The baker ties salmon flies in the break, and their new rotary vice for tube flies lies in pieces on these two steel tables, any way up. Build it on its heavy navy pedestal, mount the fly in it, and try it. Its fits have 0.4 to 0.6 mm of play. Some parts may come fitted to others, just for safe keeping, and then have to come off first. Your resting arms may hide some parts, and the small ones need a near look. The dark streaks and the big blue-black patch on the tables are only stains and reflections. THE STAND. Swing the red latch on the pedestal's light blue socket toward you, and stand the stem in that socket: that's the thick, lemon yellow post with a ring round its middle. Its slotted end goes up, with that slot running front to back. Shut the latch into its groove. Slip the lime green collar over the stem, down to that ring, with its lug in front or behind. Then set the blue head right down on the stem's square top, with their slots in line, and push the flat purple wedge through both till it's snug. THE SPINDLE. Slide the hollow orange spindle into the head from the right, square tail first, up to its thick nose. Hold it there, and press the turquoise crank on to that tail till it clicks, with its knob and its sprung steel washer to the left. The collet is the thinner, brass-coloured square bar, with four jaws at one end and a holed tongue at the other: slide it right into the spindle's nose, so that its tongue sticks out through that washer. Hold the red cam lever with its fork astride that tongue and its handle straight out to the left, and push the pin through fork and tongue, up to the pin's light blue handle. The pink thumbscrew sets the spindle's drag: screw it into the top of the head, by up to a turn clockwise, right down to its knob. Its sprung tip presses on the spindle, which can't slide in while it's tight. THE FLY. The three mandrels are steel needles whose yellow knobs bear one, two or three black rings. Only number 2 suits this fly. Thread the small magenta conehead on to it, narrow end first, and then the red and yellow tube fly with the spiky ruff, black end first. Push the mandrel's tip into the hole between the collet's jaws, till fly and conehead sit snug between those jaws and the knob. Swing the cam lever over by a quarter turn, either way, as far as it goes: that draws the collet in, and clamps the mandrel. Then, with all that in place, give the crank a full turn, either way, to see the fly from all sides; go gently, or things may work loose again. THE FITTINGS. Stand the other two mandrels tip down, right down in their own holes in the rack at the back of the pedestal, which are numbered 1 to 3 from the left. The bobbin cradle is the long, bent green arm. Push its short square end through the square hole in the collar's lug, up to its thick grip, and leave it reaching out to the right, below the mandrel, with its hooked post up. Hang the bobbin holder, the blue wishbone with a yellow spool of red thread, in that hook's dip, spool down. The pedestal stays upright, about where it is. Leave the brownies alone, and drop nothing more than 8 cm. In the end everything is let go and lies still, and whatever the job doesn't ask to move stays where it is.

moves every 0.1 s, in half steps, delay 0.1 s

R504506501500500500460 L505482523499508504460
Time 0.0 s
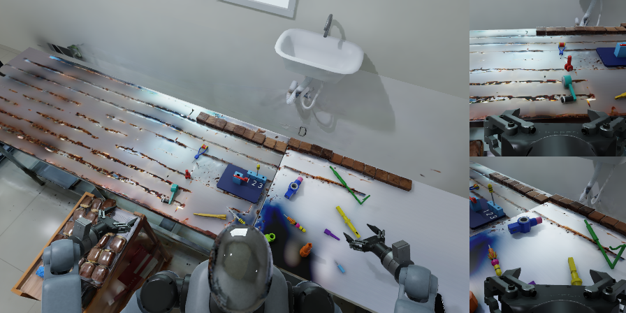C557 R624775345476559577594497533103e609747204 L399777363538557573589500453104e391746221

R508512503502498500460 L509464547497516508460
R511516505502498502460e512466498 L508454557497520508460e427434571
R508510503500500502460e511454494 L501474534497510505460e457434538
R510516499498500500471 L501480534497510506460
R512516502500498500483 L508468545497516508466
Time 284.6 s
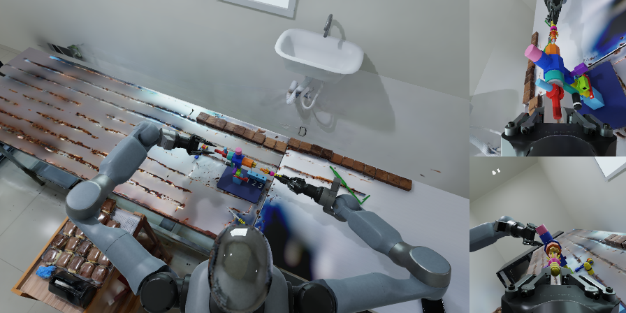C557 R549765397411504546541552575014e643721288 L486763427586550509467568435029e388711335

R497500505
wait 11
R503500504500498500490
R507498505498498498490
R507496505
R509496505498498498490
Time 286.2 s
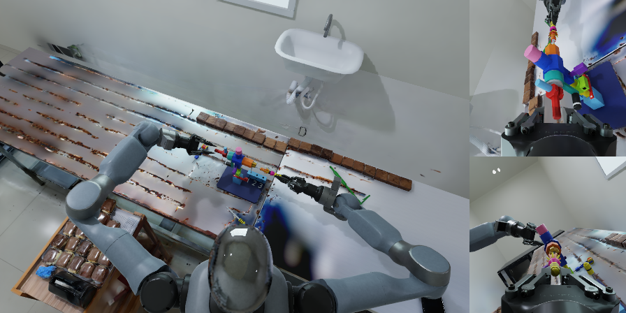C557 R549765398411504545540553575013e643721288 L486763427586550509467568435029e388711335

R511496507
R513494508500498498490
R511496507
R511496507
R509498505
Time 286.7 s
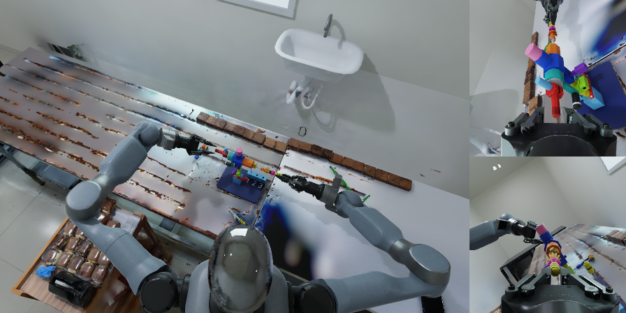C557 R550764398410506543539554575014e643720289 L486763427586550509467568435029e388711335

R509498505
R507498505
R507498505
R505498503
R504498501
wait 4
R502506498503502504490
R502510498505502505490
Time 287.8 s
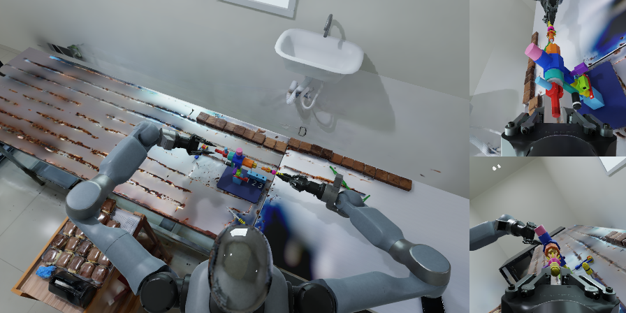C557 R551764399410505543539553575014e643720289 L486763427586550509467568435029e388711335

R499516496
R496510499
R494502501
R492502501
R492502503
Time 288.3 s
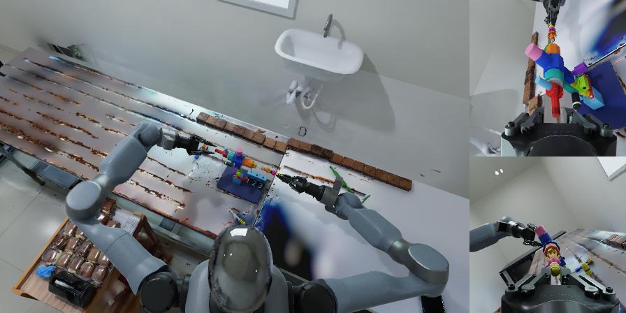C557 R551765399410503544539552576014e643721290 L486763427586550509467568435029e388711335

R490502503
R490502501
R492502501
R490502501
R492502501
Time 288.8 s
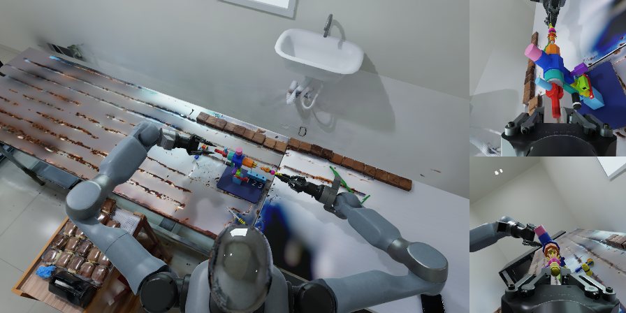C557 R550765399410503544539552576014e643721291 L486763427586550509467568435029e388711335

R494502499
R496500499
R496500499
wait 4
R493502505
R487502510500498502490
R487502510
R493502509498498500490
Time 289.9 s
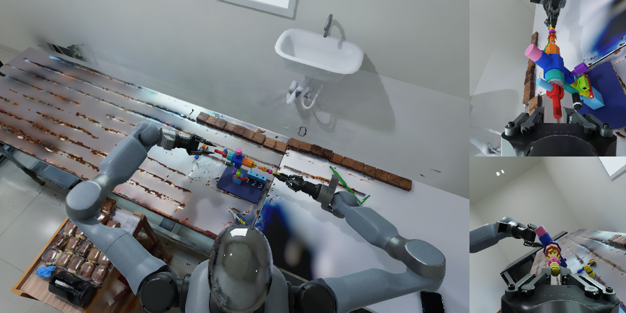C557 R548765400410502544538553576014e642721293 L486763427586550509467568435029e388711335

R491502507
R487502506
R485502506
R485504506
R485506506
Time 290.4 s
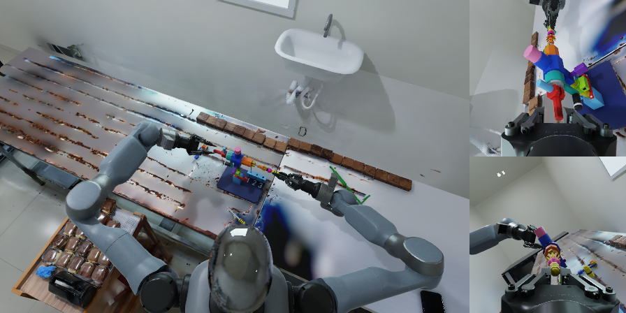C557 R547765401410501543537553576014e642721294 L486763427586550509467568435029e388711335

R486508504
R490510501
R492510501
R492510501
R492510501
R492510501
R492510501
R492510501
R492510501
R492510501
R492510501
R492510501
R492510501
R496504501497498494490
R498500502497496490490
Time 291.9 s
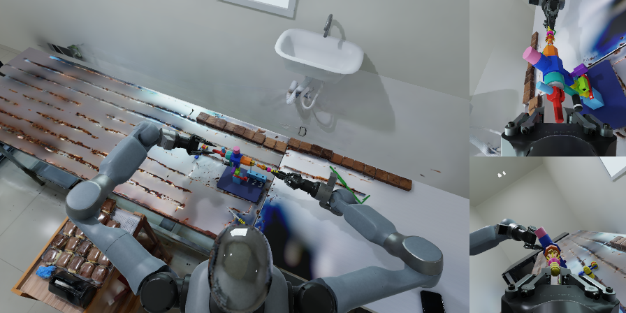C557 R546764402410501543537553576014e641720295 L486763427586550509467568435029e388711335

R502496502497496490490
R504492501497496490490
R500494502497498494490
R496494503
R494496503
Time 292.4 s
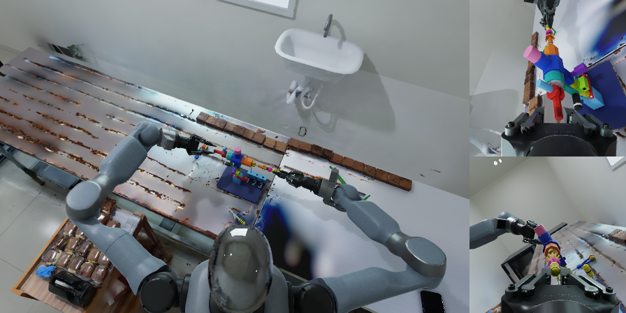C557 R547763402409508540538553576014e642719294 L486763427586550509467568435029e388711335

R494496503
R496496503
R496496503
R494496503
R494496503
R496496503
R496496503
R494496503
R494496503
R496496503
R491498505502502500490
R485500506
R483500506502502502490
R487502506
R489504506
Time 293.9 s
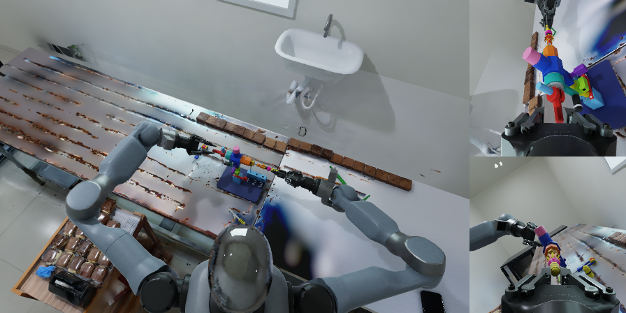C557 R546763402409506541538553576014e641719295 L486763427586550509467568435029e388711335

R487504506
R485506506
R485506506
R489506506
R493506507
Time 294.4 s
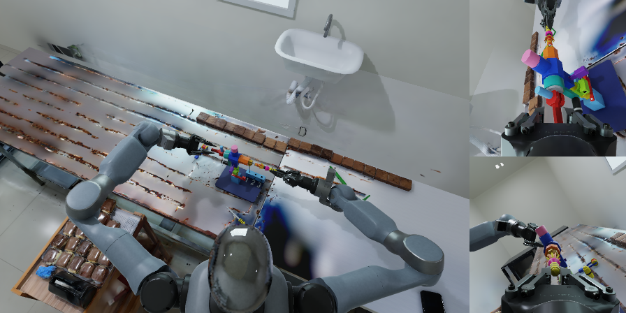C557 R543763403409506541537553576014e641719296 L486763427586550509467568435029e387711335

R497506506
R499506506
R499506508
R499506508
R499504506
R499504506
R499504508
R499504508
R499504506
R499504506
R499504508
R499504508 L494500497500498498500
R499504508 L488498498498496498500
R499504508 L487498496498496498500
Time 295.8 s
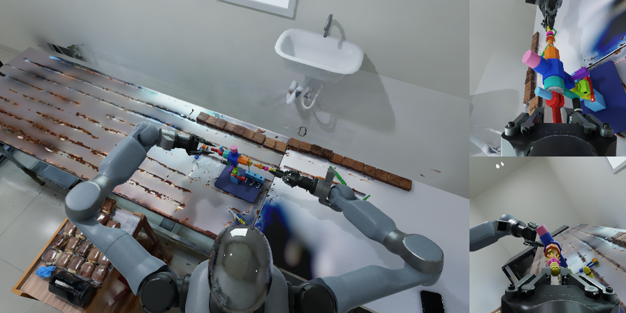C557 R543763403409506541537553576014e641719296 L485763427586550510468568434029e387712335

R499504506 L493496495497498496500e489520491
R499504506 L494496497e489524491
R499504508 L494500497498498498500
R499504508 L496504501498496498500
R499504508 L498506502497496496500
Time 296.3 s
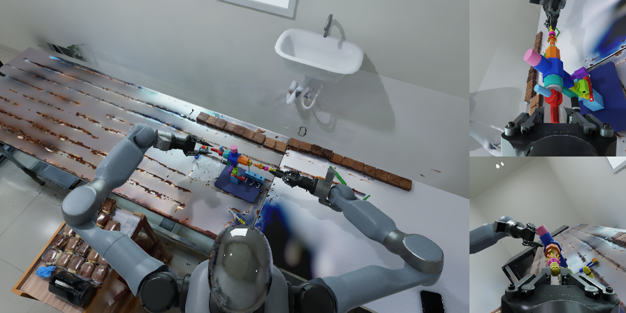C557 R543763403409506541537553576014e641719296 L482762426587548511472568432029e385715332

R499504508 L502506502
R499504508 Le498512500
R499504508 Le500510500
R499504508
R499504508
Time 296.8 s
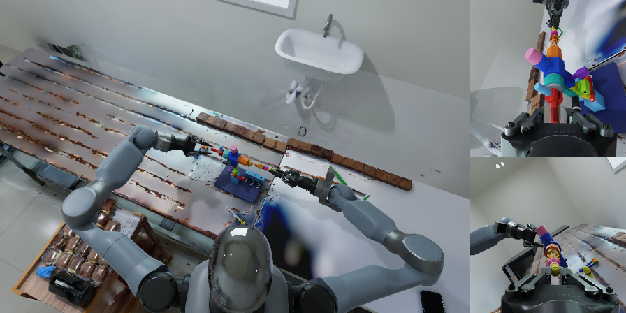C557 R543763403409506541537553576014e641719296 L482763426588547512473568431029e384717332

R499504508
R499504508
R499504508
R499504508
R499504508
R499504508
R499504508
R499504508
R499504508 L505508503500502500500
R499504508 L509512509498504500500
R499504508 L517514508
R499504508 L519508505
R499504508 L516508502e503522506
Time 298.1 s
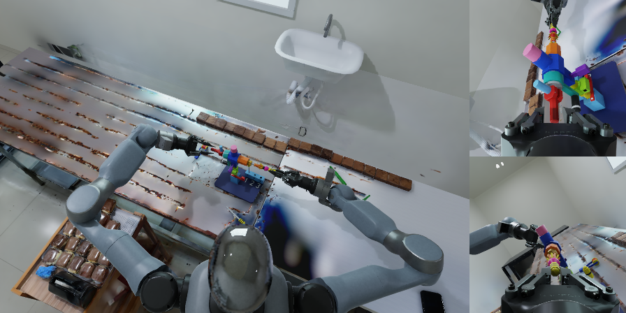C557 R543763403409506541537553576014e641719296 L484765428587547510472567431029e386717335

R499504508 L516508502e503526506
R499504508 L516506498
R499504508 L512504498
R499504508 L514504500
R499504508 L514504500
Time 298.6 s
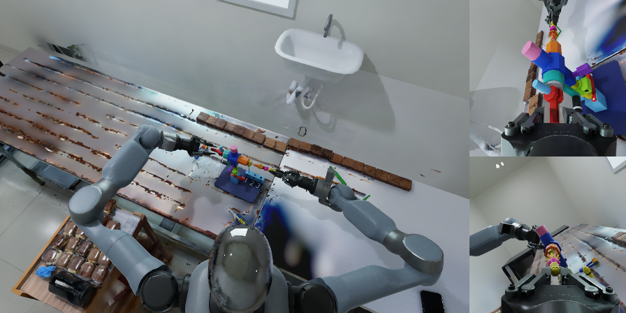C557 R543763403409506541537553576014e641719296 L487767428587547510472567431029e387721336

R499504508 L512504500
R499504508 L508502499500500500476e500516502
R499504508 L506500499500502500476e500516500
R499504508 L504498497500502498484
R499504508 L502498500500500498492
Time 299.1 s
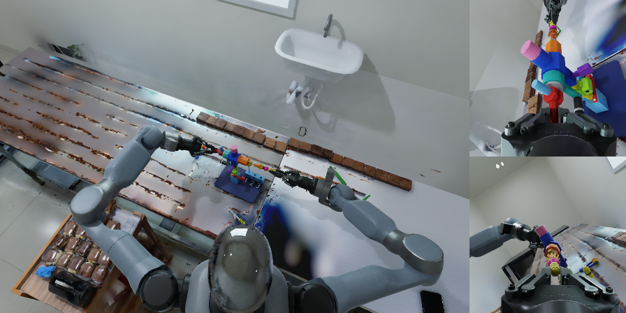C557 R543763403409506541537553576014e641719296 L488768428587548510471567431014e387723337

R499504508 L502498500500500498492
R499504508 L502498500500500498492
R499504508
R499504508
R499504508
R499504508
R499504508
R499504508
R499504508
R499504508
R499504508
R499504508
R499504508
R499504508
R499504508
R499504508 L500500498500488500490
R499504508 L495502497498476502490
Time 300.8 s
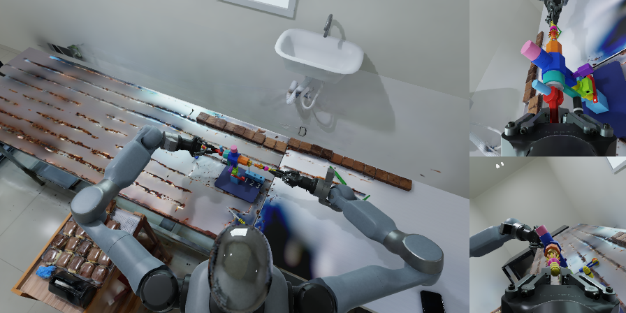C557 R543763403409506541537553576014e641719296 L488767429588547511473567430014e386723336

R499504508 L495502491498472502490
R499504508 L497500490498472502490
R499504508 L496500488499470504490
R499504508 L496500488501470504490
R499504508 L498500488501472504490
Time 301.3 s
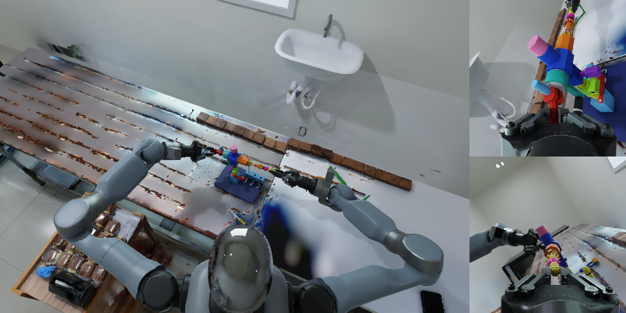C557 R543763403409506541537553576014e641719296 L488767428581548533492565424014e379722325

R497504508 L498502488498472502490
R497504508 L498500488498472502490
R497506508 L498500486499472504490
R499506508 L500500486499474504490
R499506508 L502500486498474502490
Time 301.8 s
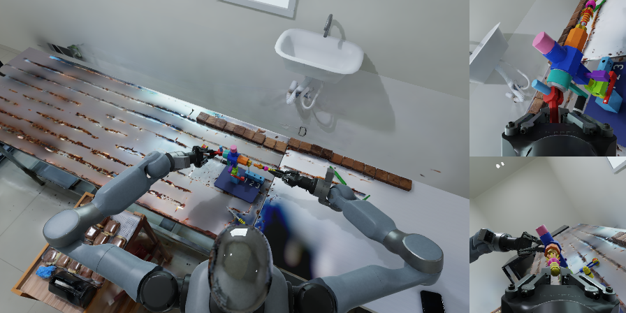C557 R543763403409506541537553576014e641719296 L487767427569550552511564424014e375722318

R499504508 L502502488498472502490
R499504508 L502500486499472504490
R497504508 L502500486499472504490
R497504506 L504500487500474502490
R497504505 L504500487500474502490
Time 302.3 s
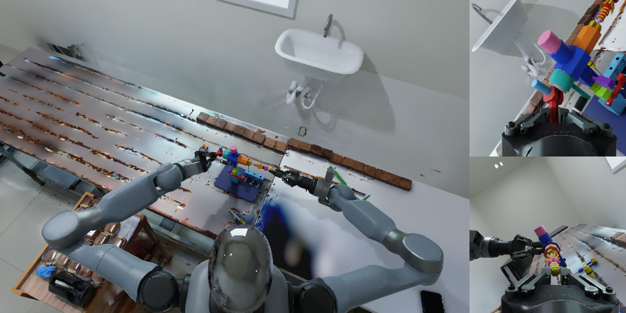C557 R543763403409506541538553576014e641719297 L486767425552552568530563429014e375721318

R497504505 L506500487498474502490
R497504505 L506500487499472504490
R497502505 L506500487499474504490e543392545
R495502505 L506496487501476506490
R495502505 L508498487499474504490
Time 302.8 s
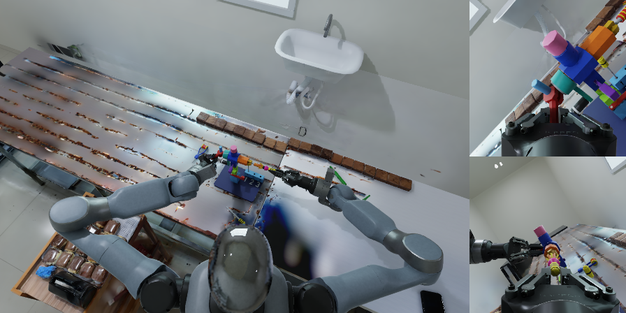C557 R543763403409506541538553576014e641719297 L486767424529553579550562440014e384708329

R495502505 L509498489499474504490e560446552
R494502503 L511498488499474504490
R492500497 L509498489501474504490
R491498495 L511498490500474502490e575450546
R491498495 L511500492498474502490e584434541
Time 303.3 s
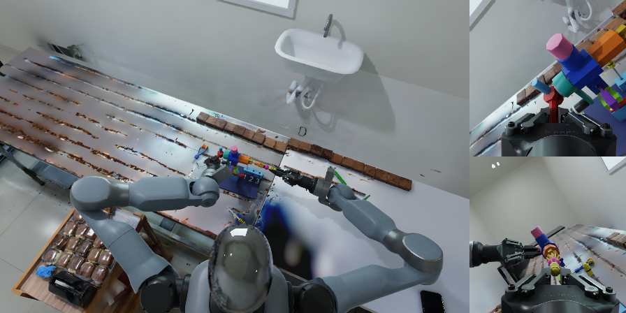C557 R544764405410507543540553575014e641719297 L486767422508555583562563453014e397698340

R491498495 L511498492499476504490
R491498495 L513498492498474502490
R491498495 L513500494498474502490e594446525
R491498495 L512500496498486502490e564454507
R491498495 L510498497
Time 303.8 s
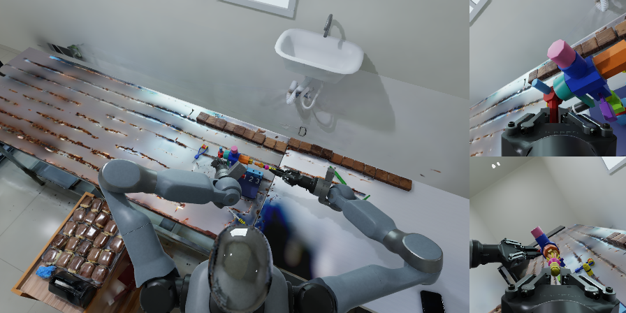C557 R544764405410507543540553575014e641719297 L487767421486556582571563469014e417686348

R489498495 L508500497
R489498495 L508500497
R489498495 L508500497
R489498495 L508500497
R489498495 L508500497
R489498495 L508500497
R489498495 L508500497
R491498495 L508500497
R489498495 L508500497
R489498495 L508500497
R489498495 L508500497
R492498499500494500490 L508500499
R494500503500492502490 L506500499
R495500505500492502490 L504500501e524460487
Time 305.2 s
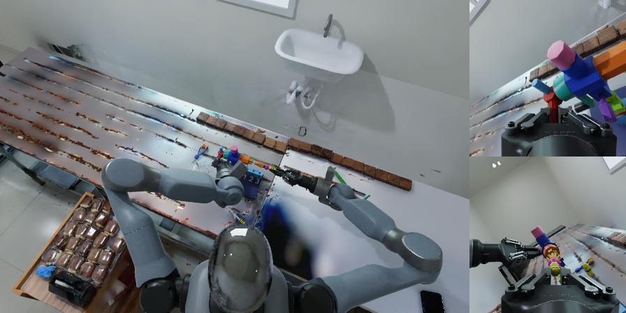C557 R544764405409507542539553576014e641719298 L487767421485556582571564469014e420684348

R495500507500492502490 L504502501498502500490e534448481
R495500507500492502490 L502500500
R497500506500492502490 L500500502498500502490
R494498503500494502490 Le528466486
R495498505500494502490 Le532460483
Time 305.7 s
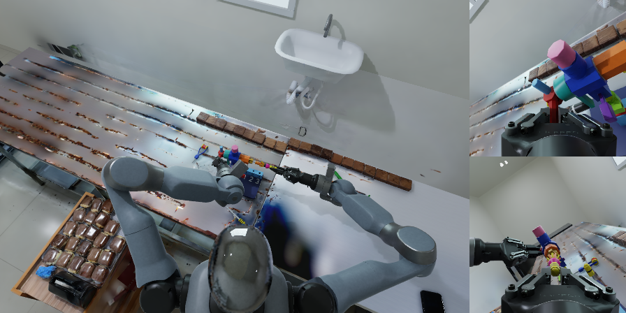C557 R545765407407505537534554577014e639719303 L487767422485557581571563469014e424677346

R497498506500494502490
R497498506
R494498503
R494498501 Le511488494
R494498501 Le511488494
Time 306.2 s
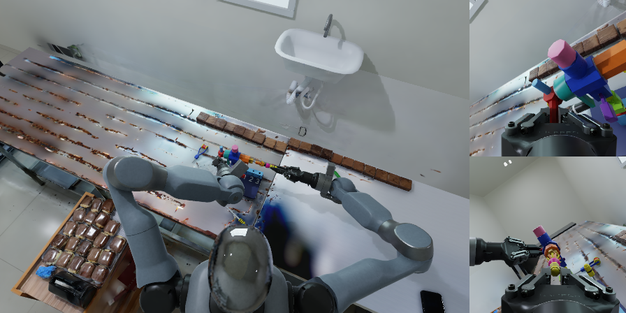C557 R545765408406504534531554578014e638720305 L487767422485557581570564468014e428673344

R494498501
R494498501
R494498501
R494496501
R494496501
R494498501
R494498501
R494498501
R494498501
R494498501
R494498503 L498500502500512500490
R496500503 L497500505500526500490
R494500501 L494502503500530500490
